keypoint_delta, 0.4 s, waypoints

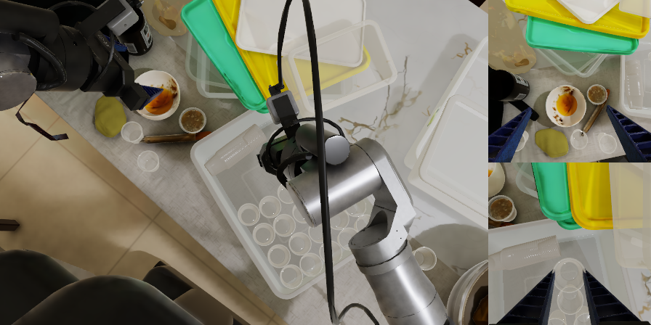R 71 738 215, -21 85 49, 92 0 40, 40. L -179 643 317, 44 82 36, 64 -1 -77, 103. Camera 821, 0 97 23, 100 0 0

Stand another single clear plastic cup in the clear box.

R499513503504500500495500497
